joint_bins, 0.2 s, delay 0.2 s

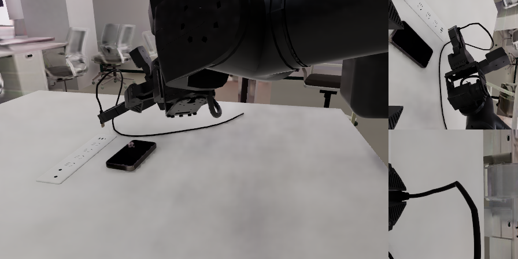R joints -75 -13 111 -72 -103 -17 -56, 669 8 77, 89 1 -46, 2 -100 0, 15. L joints -73 95 -87 -120 64 9 -34, 414 223 190, 39 -75 -53, -89 -46 -1, 99. Camera 242 768 362, 19 -91 -37, -98 -21 0

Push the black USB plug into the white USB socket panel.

133 128 122 132 133 131 129 0 128 128 128 128 128 128 128 236
